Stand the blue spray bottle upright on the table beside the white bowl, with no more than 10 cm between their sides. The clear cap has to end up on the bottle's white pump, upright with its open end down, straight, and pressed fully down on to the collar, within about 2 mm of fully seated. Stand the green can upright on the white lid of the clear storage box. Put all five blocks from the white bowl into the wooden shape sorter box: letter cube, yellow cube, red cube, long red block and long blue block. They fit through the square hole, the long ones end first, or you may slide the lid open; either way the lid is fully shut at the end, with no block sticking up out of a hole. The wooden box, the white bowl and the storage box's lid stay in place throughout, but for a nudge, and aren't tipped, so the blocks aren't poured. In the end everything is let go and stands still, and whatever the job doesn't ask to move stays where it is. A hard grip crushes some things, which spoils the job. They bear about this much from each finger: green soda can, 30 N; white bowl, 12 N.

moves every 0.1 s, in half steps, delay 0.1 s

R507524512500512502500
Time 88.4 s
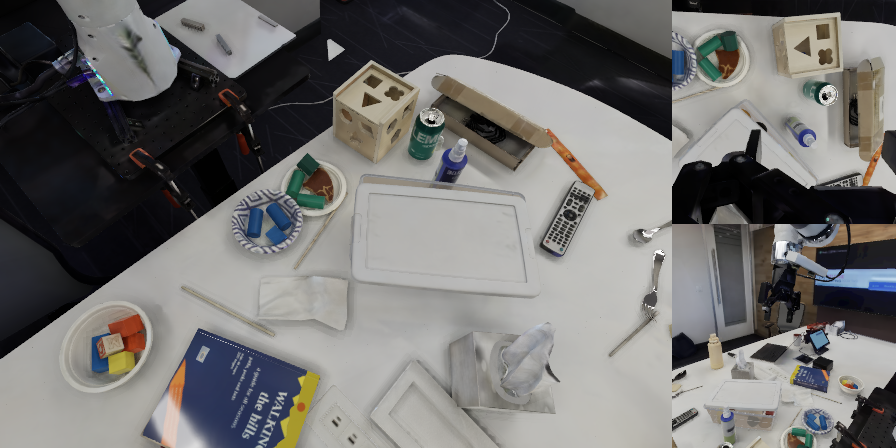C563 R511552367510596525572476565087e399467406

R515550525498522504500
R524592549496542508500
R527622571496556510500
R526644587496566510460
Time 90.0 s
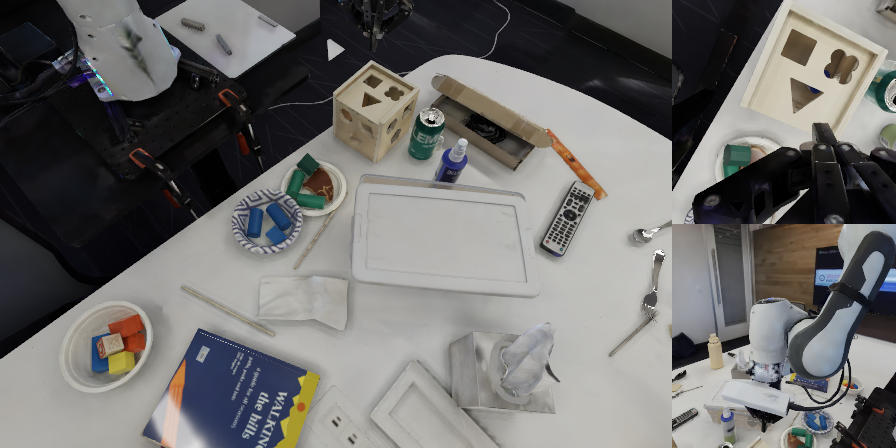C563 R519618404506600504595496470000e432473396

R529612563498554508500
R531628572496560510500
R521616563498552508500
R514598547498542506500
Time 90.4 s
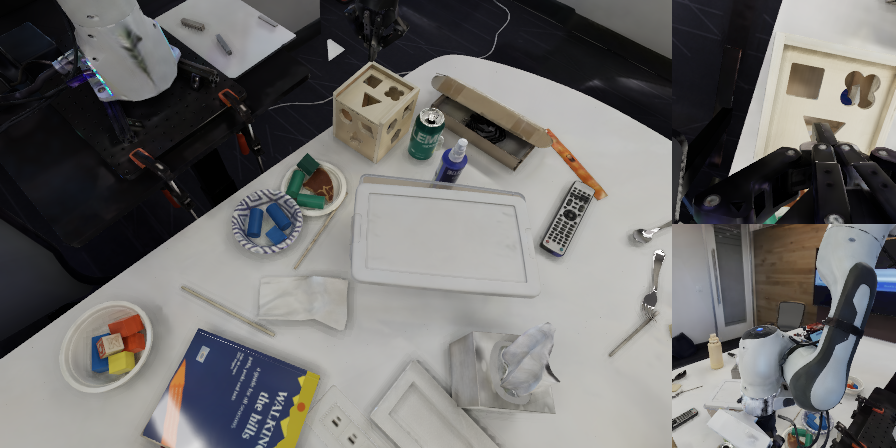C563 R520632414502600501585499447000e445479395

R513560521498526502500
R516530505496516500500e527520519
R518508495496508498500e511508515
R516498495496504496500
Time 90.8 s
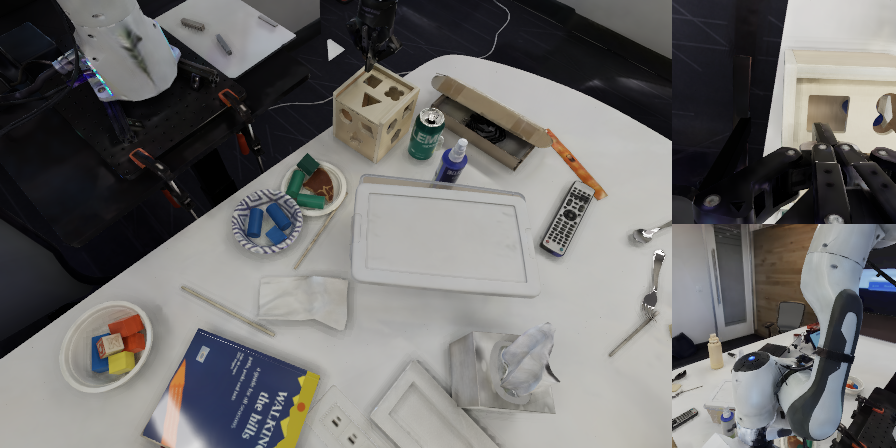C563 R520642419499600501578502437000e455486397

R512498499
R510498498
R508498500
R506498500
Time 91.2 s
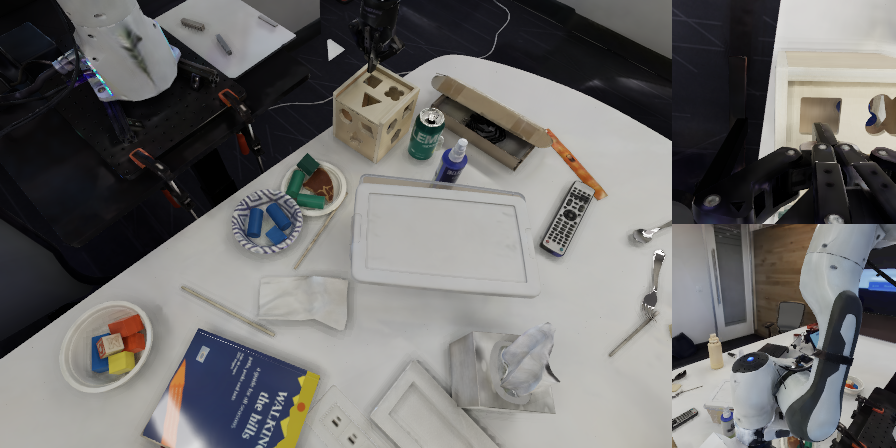C563 R522642418500600500577500436000e455486398

hold
hold
hold
hold
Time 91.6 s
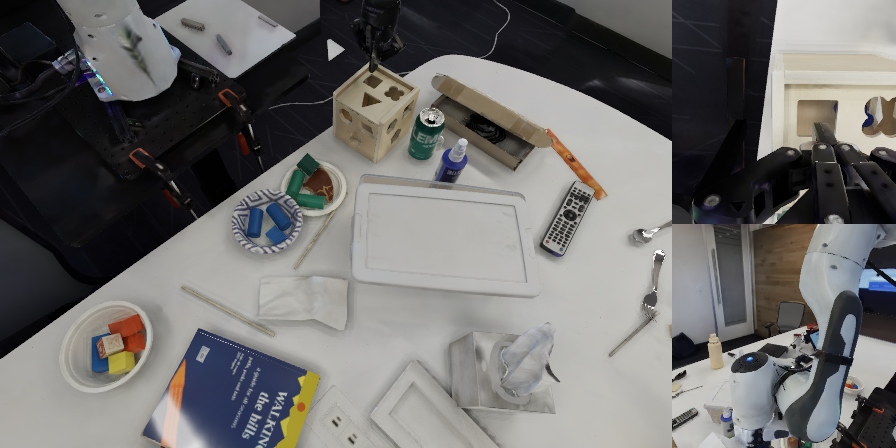C563 R522642418501600500576499435000e455486399

R506510498
R514520501500502500500
R514530501
R512538503
R508542502e531528522
R504542502e529526525
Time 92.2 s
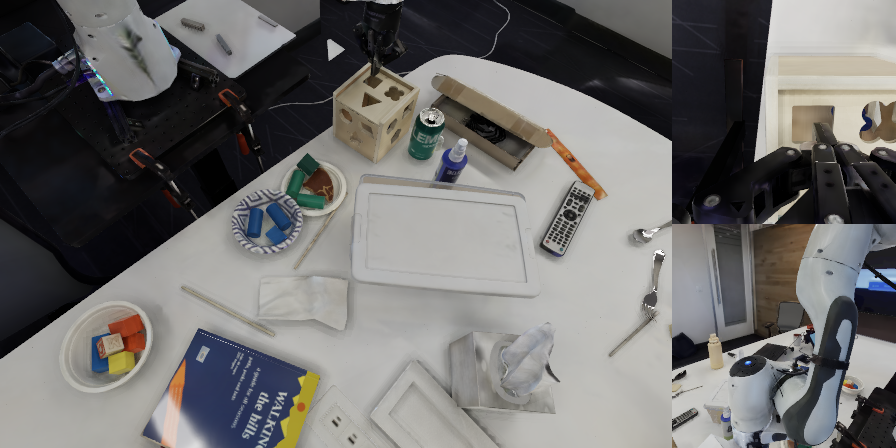C563 R523645418501600499576499435000e457488399

R504540504
R504538506
R490528494
R477520479
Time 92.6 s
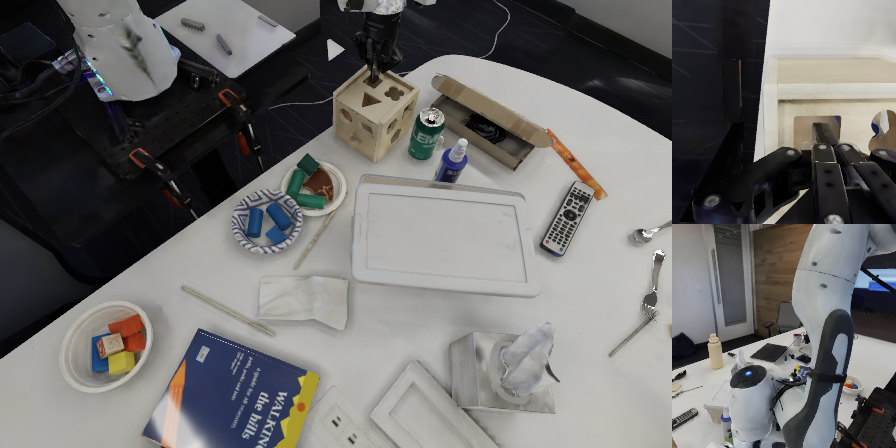C563 R523650418501600498575498434000e460491402

R467512470
R462504466e490490502
R458500466e486486499
R456496464
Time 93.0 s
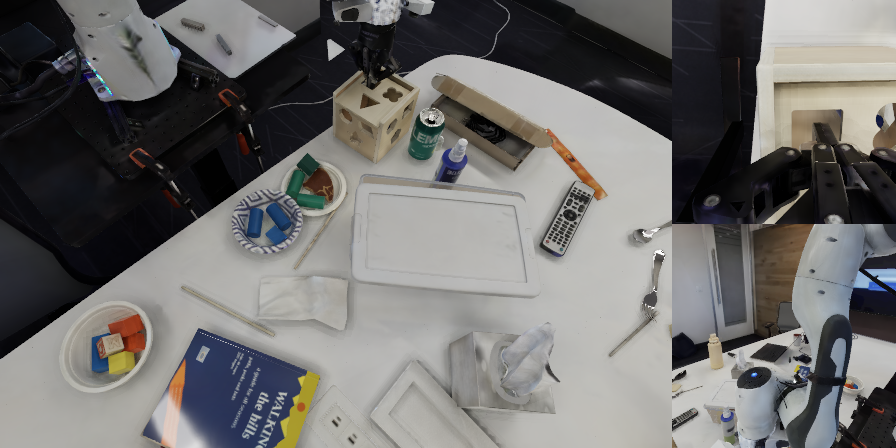C563 R522652415501600499575498434000e461492402

R454492464
R452490462
R457466474
R465442486
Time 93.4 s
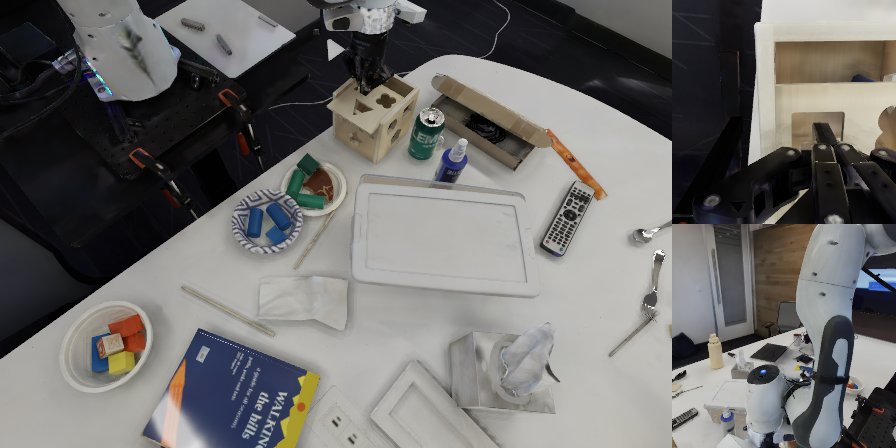C563 R517653410501600499575498434000e460491402

R494436508
R517440525
R540456542504496506500
R558474551504496508500
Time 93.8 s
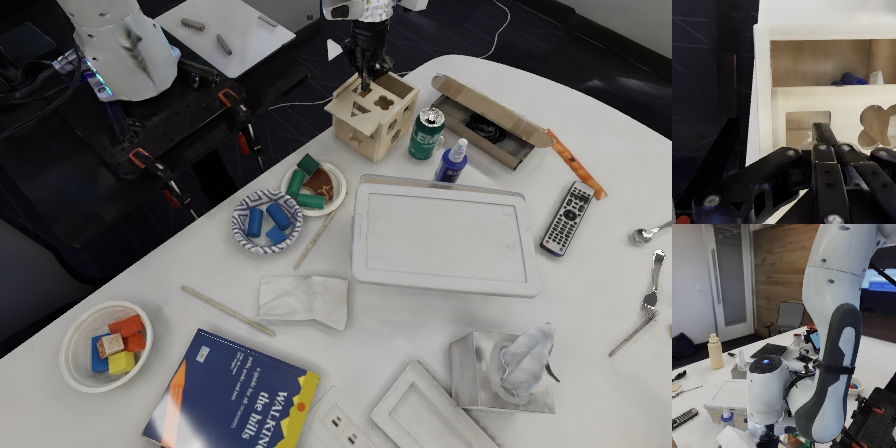C563 R519646411504600499575496434000e456487402

R558496547502496508500
R550514538502498508500e531530522
R529534527502500508500
R513546517502498508500
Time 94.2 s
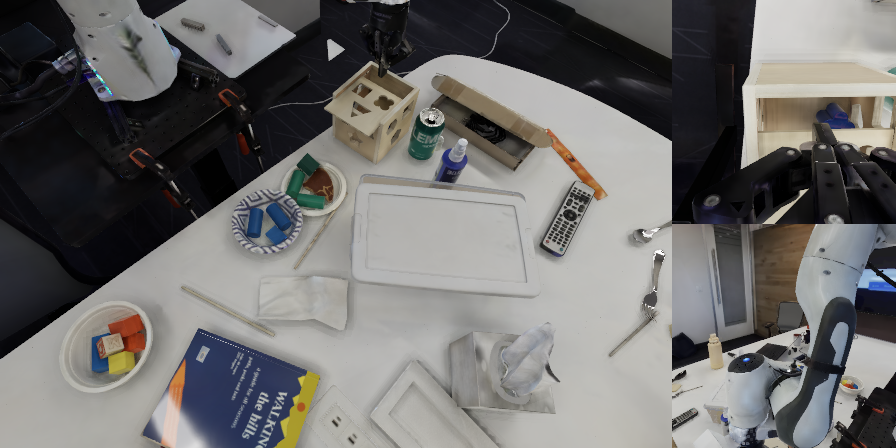C563 R528644417504600499575496434000e457488403

R502550504502498508500
R500548498502498508500
R487536487502498506500
R473522477
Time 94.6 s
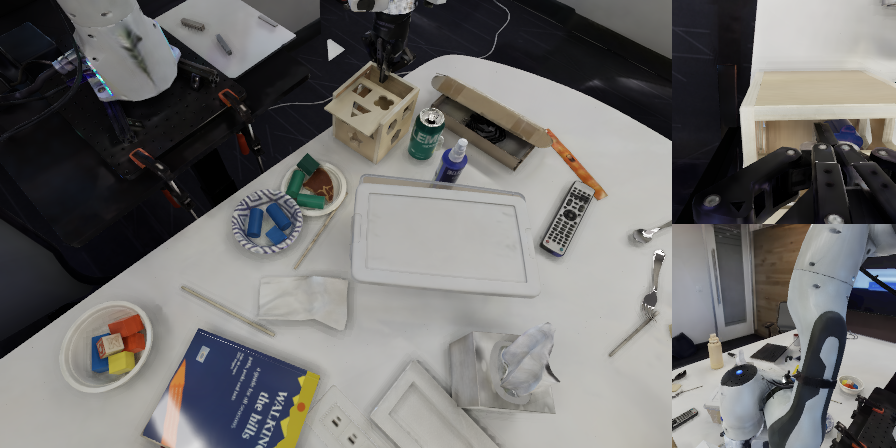C563 R529650418502600499575498434000e461492405

R465512470
R460504466
R456500464
R452498460
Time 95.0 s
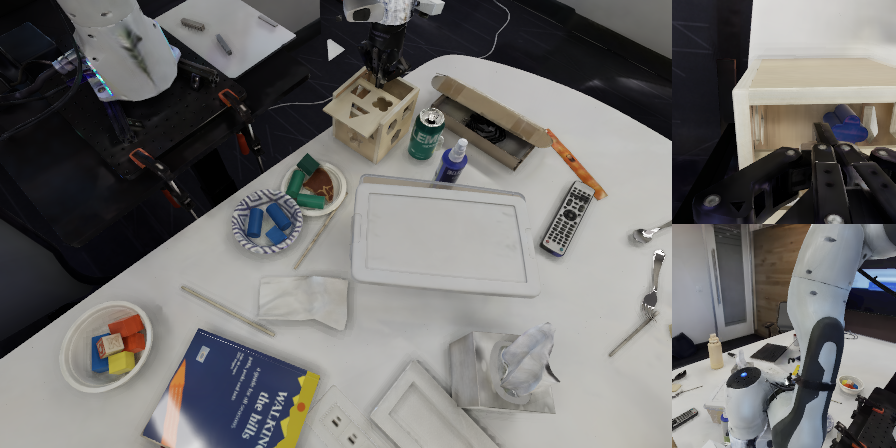C563 R527652415501600498575498434000e463493405

R460494468
R467490478
R473470489
R474450495
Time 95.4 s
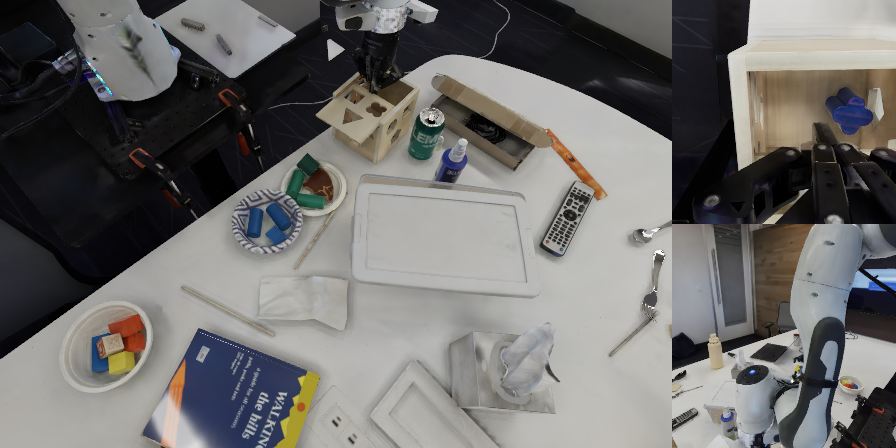C563 R523653411501600499575498434000e462492403

R476432497
R474420497
R476420495504496504500
R476422495504496506500
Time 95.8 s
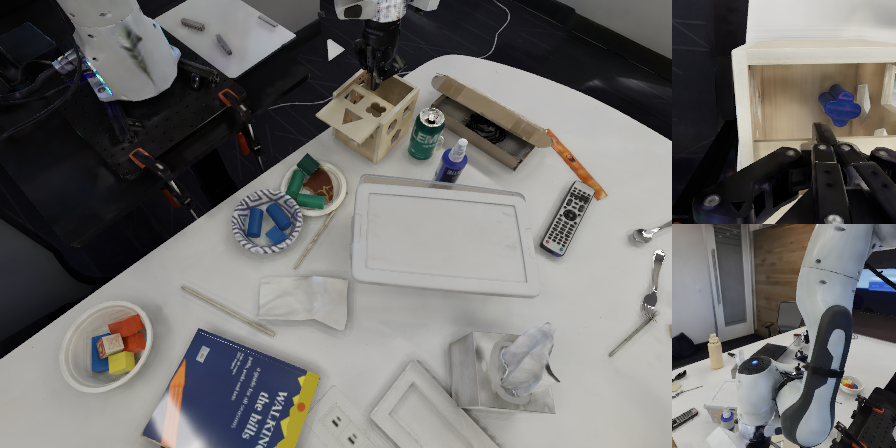C563 R524646410503600498575496434000e458488402

R476444495504496508500
R474464497504496508500
R472480501504496508500
R472490503504498508500e484488501
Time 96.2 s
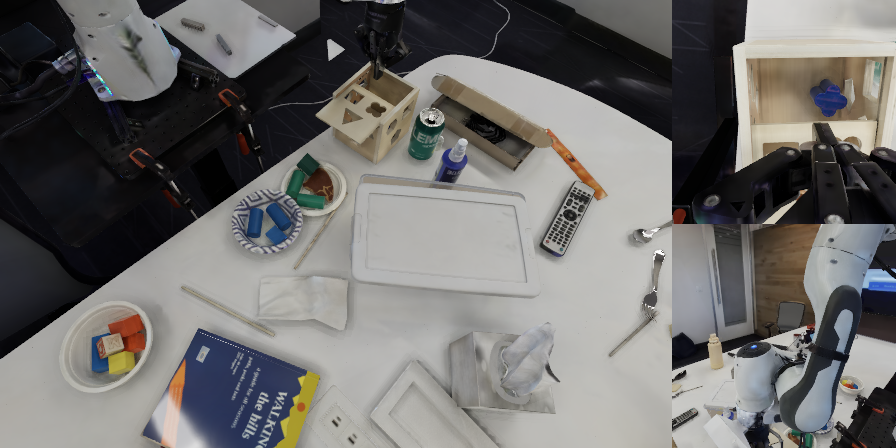C563 R524639410504600498575496434000e452484402

R472492503504498508500
R474492503504496508500
R480492503502496506500
R486492503
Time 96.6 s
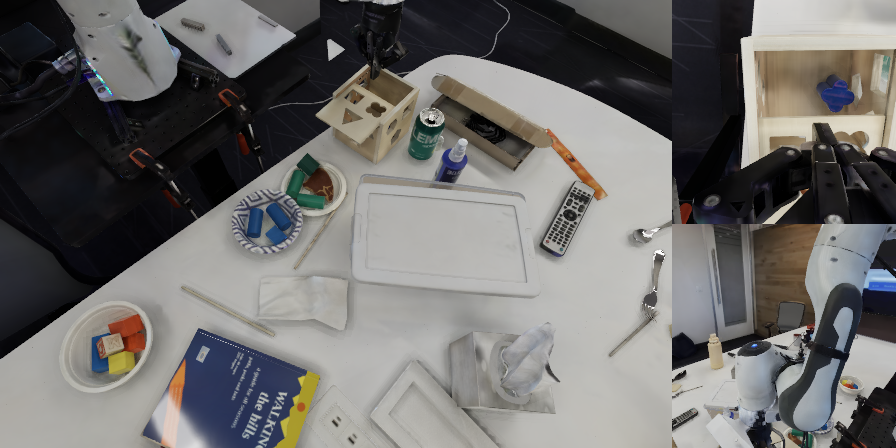C563 R522639410501600500575499434000e451483402

R492494502
R498498500
hold
hold
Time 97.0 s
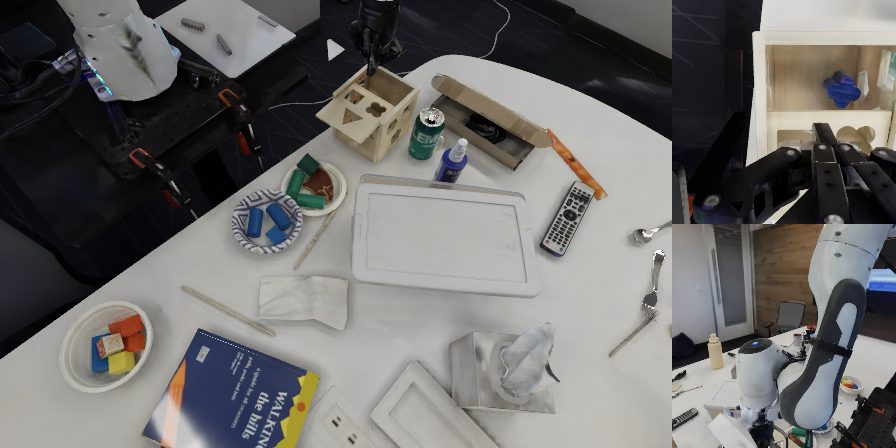C563 R520638410500600500576500435000e450482402

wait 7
R515520511
R529538521
R535552526
R537560528
R529560521
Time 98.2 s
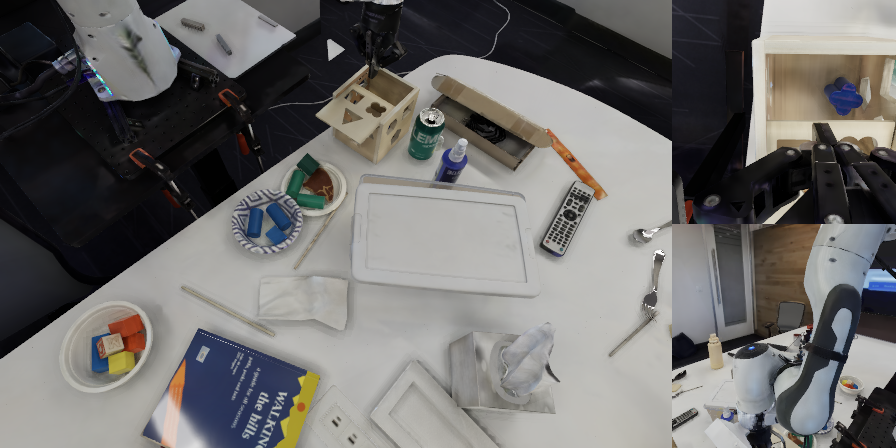C563 R522641412499600500577501436000e453484402

R525558513
R522554507
R520550503498502494500
R510536494498502494500
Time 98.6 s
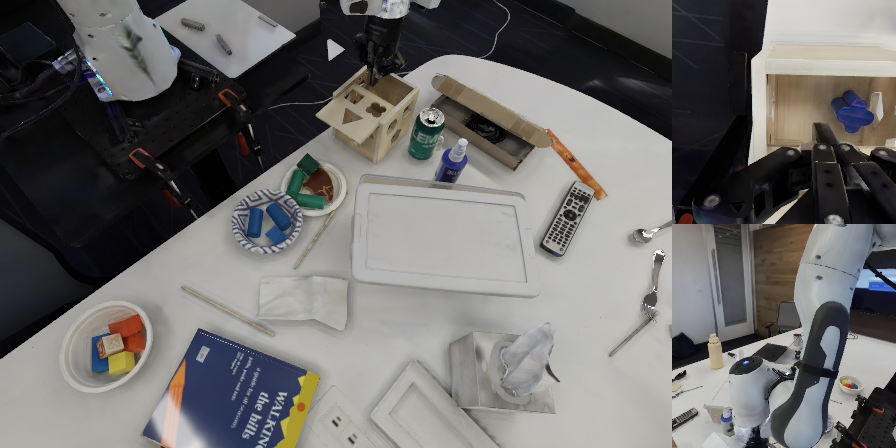C563 R523648414497600501577502436000e459489403

R499524488498502494500
R495514484498502494500
R493508480498502494500
R489504477498500494500
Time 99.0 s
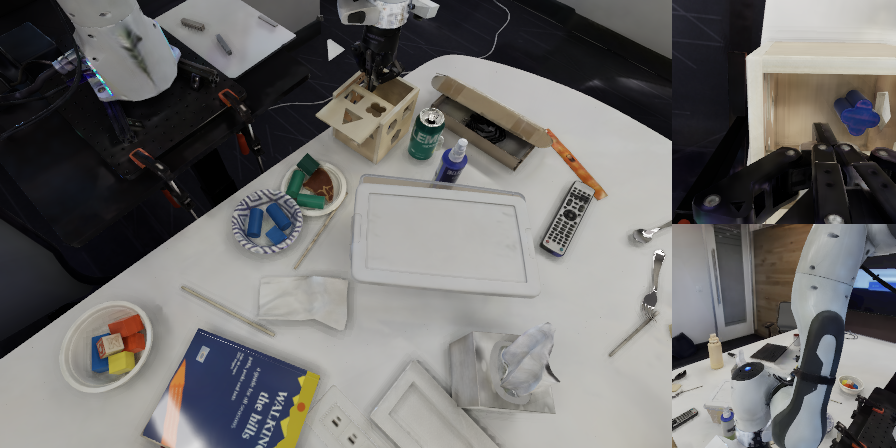C563 R522651413497600501576503436000e461491403

R487502477498500494500
R491500482498498494500
R493498484498498494500
R497498488498498494500
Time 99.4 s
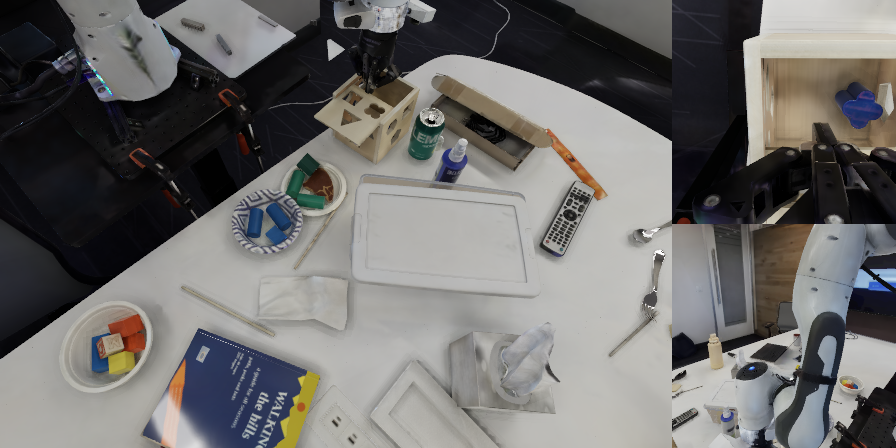C563 R520652411497600501576502435000e461491402

R499496488498498494500
R499496488498498494500
R499496488498498494500
R498496490
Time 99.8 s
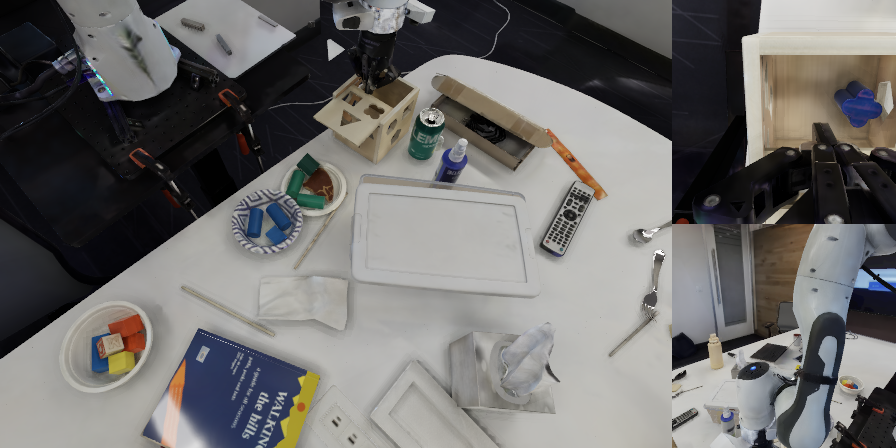C563 R520652411498600501576502435000e461491402

R498496494
R500494498
R500496500
hold
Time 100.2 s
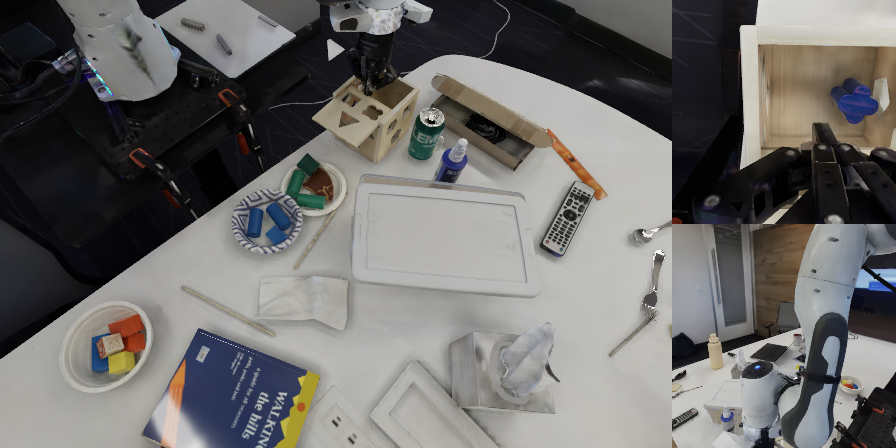C563 R520652409500600500577500436000e461491402

hold
hold
hold
hold
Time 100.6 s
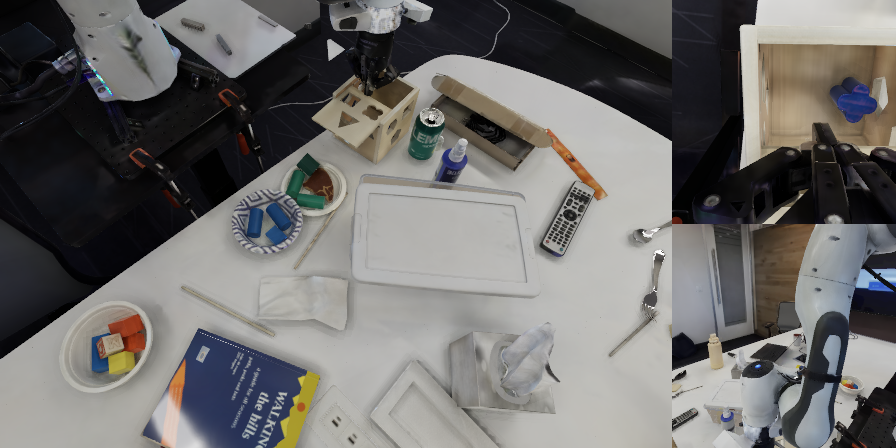C563 R520652409500600500577500436000e460491402

R500486504
R498472508
R498446508500498500500
R494424508500494502500
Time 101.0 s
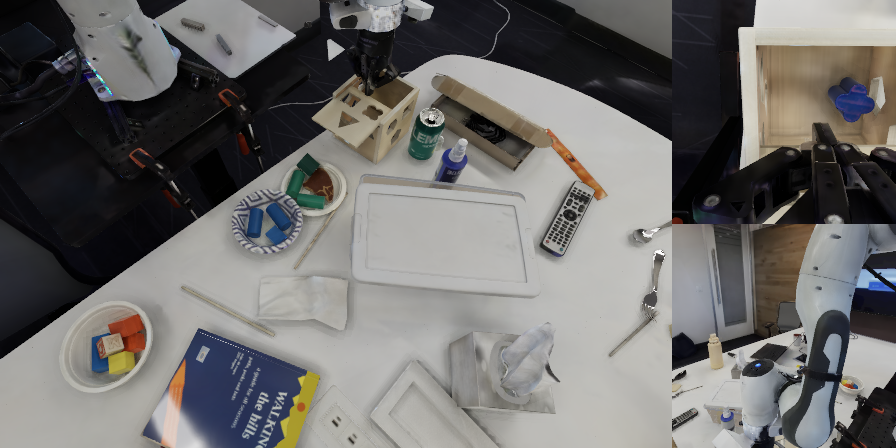C563 R521650409501600500576499435000e459489402

R512418497500480504500
R533420486500464504500
R554444471500442504540
R568468463500426506540
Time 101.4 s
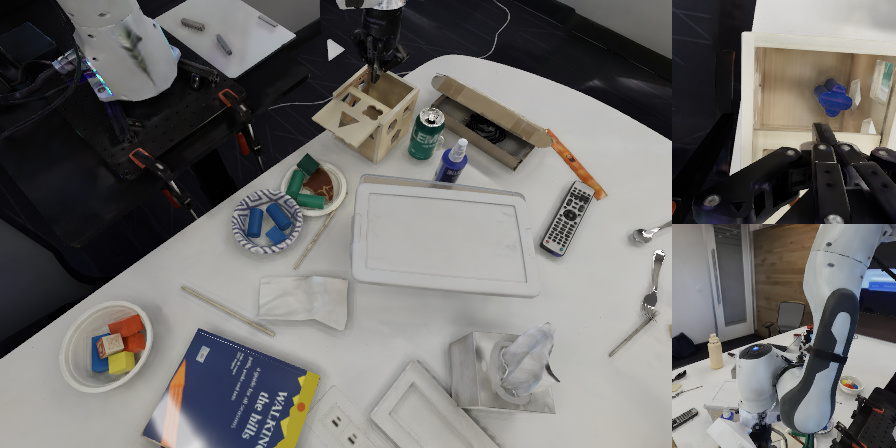C563 R524639408503600499582497443001e453484401

R586492458500416506540
R604508459500412508540
R612522461502410508540
R618534466502408508540
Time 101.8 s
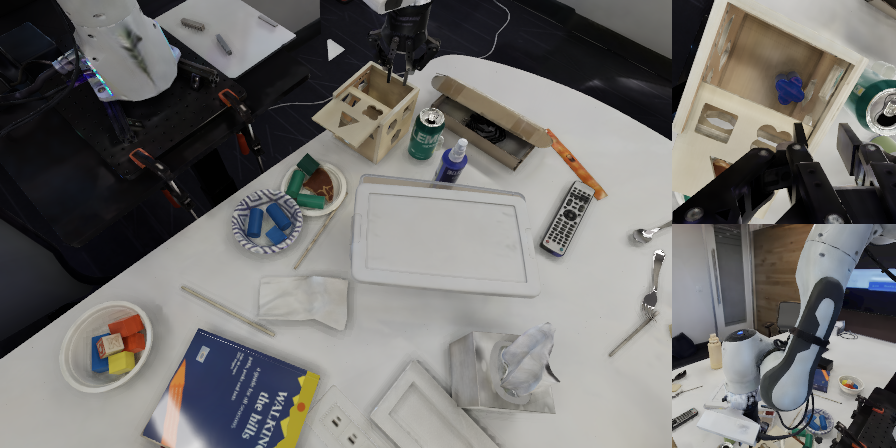C563 R535634400504600498598496479033e454485395

R612546469504412508540
R605554473504418508540
R579566482504436508532
R557574491504452508524
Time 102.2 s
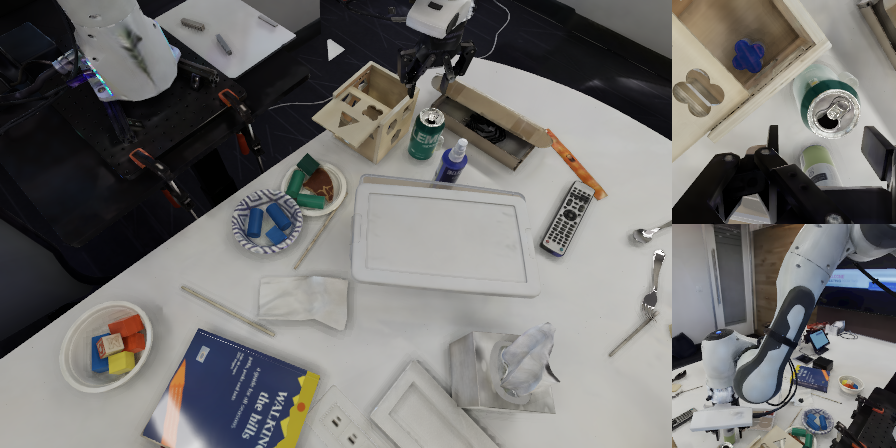C563 R549638394503600498598497519068e461493389

R534562502504468506515
R522544509504480506506
R515524513504488506500
R513512513504492504500
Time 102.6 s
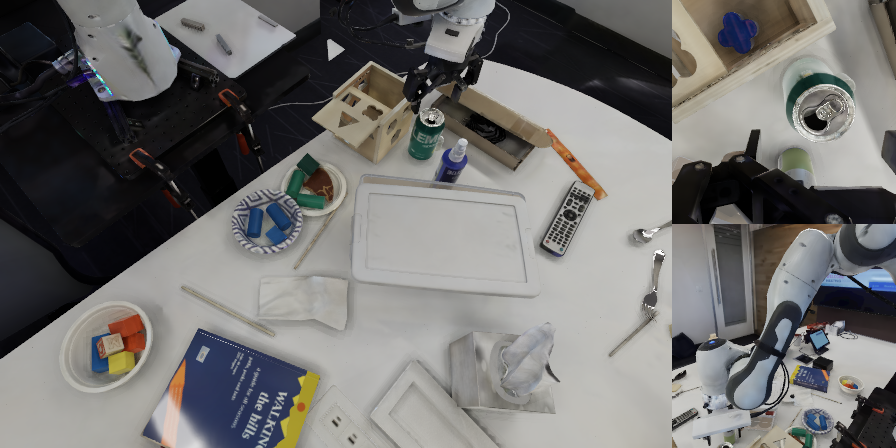C563 R553645392502600499595498533087e466500386

R511510511504492504500
R508510510504492504500
R506512508504494506500
R504510506
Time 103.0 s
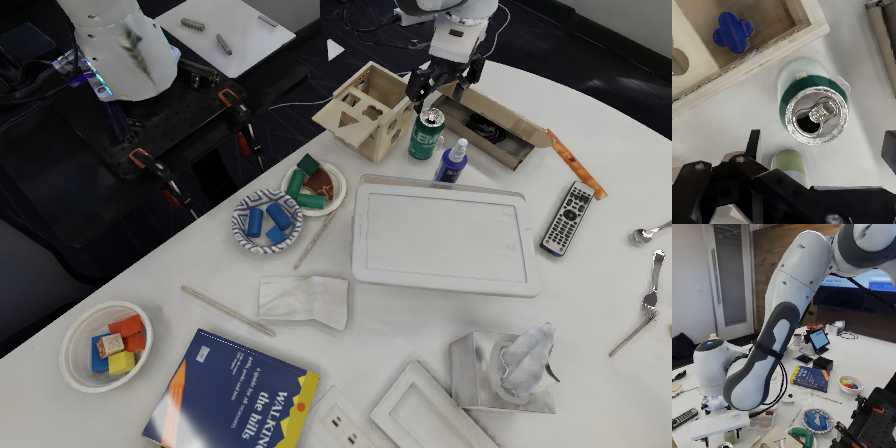C563 R554645393502600499594498535087e467501386

R502506504e506506506
R500502502e504502508
R498500504
hold
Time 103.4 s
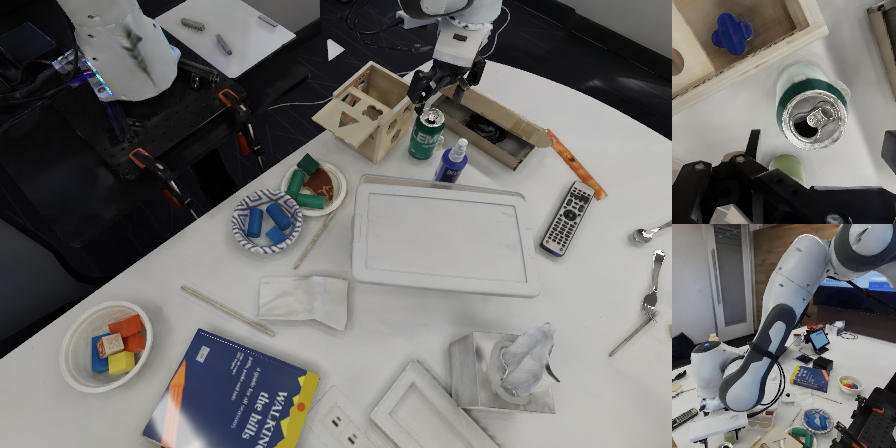C563 R555647393500600501593500537087e468503385

hold
hold
R498496498
R498496496
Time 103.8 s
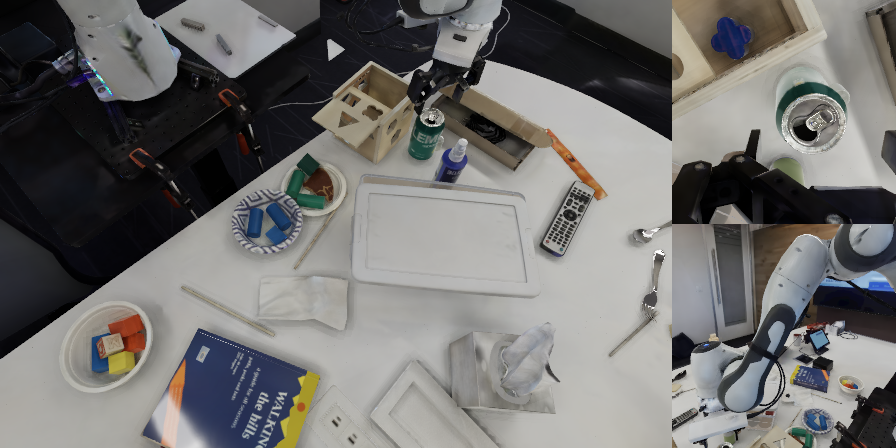C563 R555647394500600501593500537087e468503385

R498496496
R498494496
R498494498
R498494500
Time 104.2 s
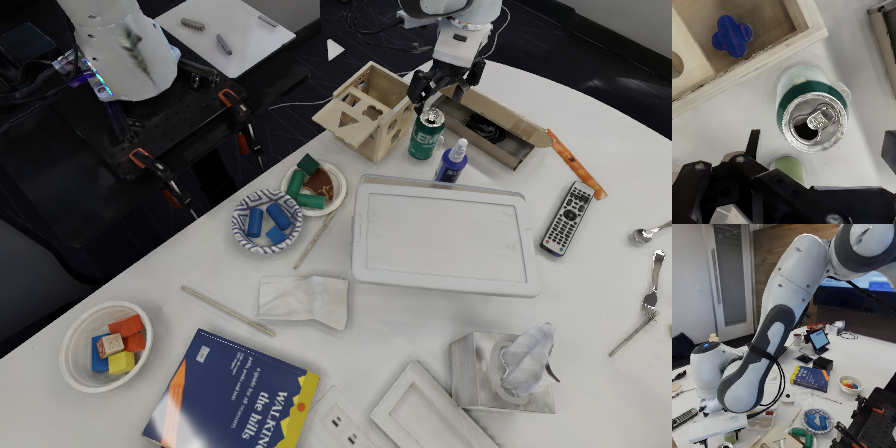C563 R555647393500600501593500537087e468503386

R498496500
hold
R496500502
R494500502
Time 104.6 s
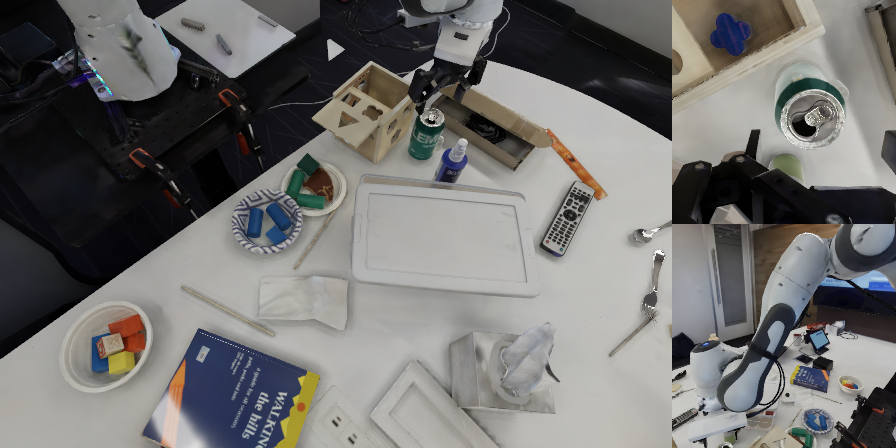C563 R555646393500600501593500537087e468502386

R494502502
R500518500
R506534500
R510546500
R512556501
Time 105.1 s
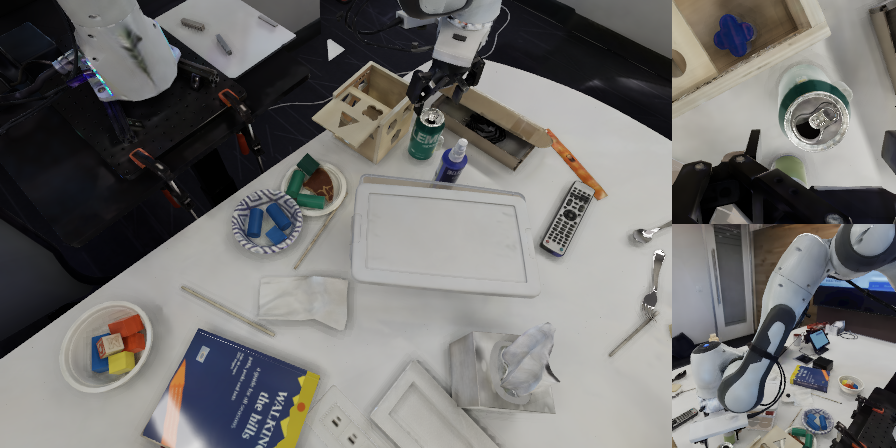C563 R554647393499600500593501537087e469503386

R516560503
R522560501
R526560501500502492500
R528560501500502492500
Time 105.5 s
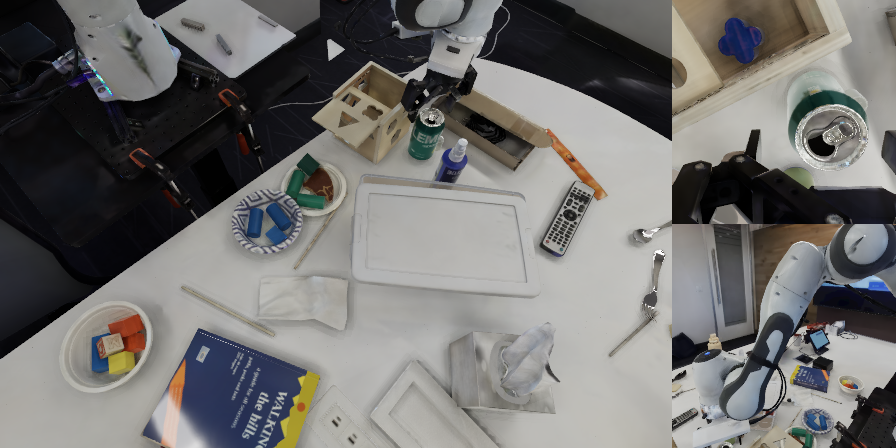C563 R552653393497600500593503537087e471506387

R522548501500500492500
R518536503500500492500
R518526501500500492477
R520518501498500494477
